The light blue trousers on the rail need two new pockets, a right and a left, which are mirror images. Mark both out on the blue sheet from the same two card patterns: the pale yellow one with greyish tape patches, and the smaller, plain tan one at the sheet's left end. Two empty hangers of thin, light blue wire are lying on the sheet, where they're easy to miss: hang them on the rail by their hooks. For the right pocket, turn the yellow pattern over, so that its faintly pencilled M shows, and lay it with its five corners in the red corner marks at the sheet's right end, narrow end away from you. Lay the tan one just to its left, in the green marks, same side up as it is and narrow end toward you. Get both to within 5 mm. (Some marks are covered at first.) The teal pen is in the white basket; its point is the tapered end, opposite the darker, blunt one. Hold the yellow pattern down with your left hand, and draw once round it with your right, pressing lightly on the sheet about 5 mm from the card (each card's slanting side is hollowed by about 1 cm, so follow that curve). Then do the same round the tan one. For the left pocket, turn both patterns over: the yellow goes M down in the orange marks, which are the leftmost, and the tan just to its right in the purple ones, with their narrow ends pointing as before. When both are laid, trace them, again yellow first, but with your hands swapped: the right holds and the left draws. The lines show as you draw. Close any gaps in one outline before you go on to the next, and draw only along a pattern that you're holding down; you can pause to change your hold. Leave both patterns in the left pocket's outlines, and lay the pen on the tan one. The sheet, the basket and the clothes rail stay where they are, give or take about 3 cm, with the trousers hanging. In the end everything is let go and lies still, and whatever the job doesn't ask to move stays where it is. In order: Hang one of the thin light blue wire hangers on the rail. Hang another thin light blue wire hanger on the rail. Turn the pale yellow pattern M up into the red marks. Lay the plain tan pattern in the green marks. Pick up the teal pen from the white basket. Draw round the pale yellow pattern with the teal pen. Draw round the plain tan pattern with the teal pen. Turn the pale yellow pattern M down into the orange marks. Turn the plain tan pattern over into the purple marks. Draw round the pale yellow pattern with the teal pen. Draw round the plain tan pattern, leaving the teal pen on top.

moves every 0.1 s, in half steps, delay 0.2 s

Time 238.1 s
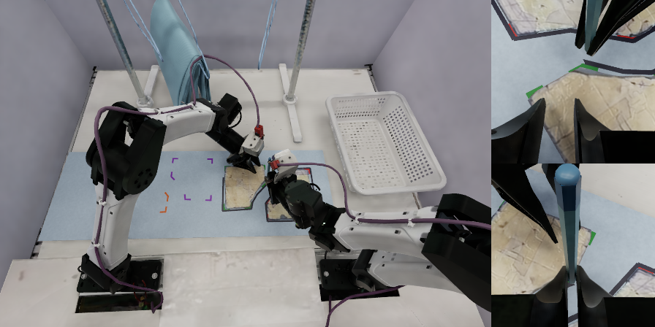C564 R522660314456537582588499547007 L518668322578547459453501412024

R434462453510464487494 L483484550515472528500
R439460453510464487494 L483476550517470528500
R442454456511464489494 L482474548518470525500
R442450456512462491494 L483472545518470525500
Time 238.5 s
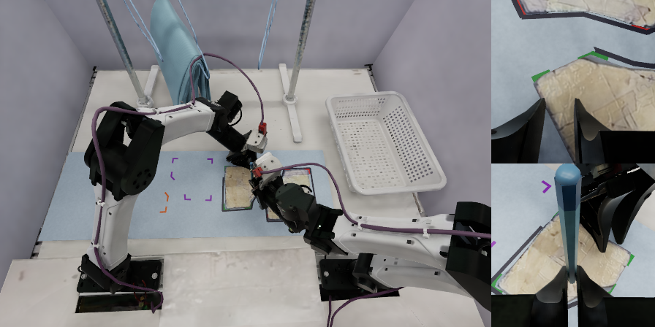C564 R510653309443534574578495563007 L517669326576556466462496408024

R442442452515462494494 L483472543518470523500
R443440449516460496494 L481474540517468521500
R444438447516460496494 L482476537515468522500
R449430447518462497494 L481476533516466519500
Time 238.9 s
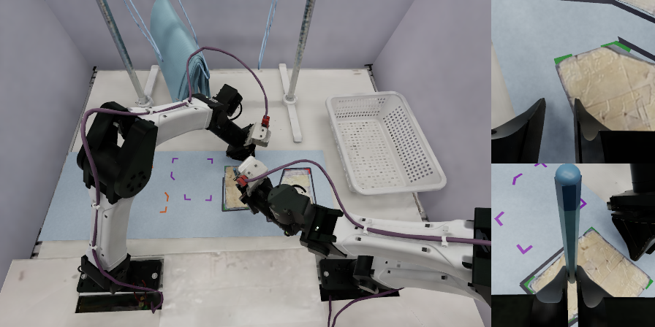C564 R501646303431532565566489575007 L515668331573564478474497403024

R452426448518462497494 L480476531516466519500
R455424447519462499494 L479476530516466519500
R470446462514472499494 L485476523514474514500
R475444463514472499494 L485476523514472514500
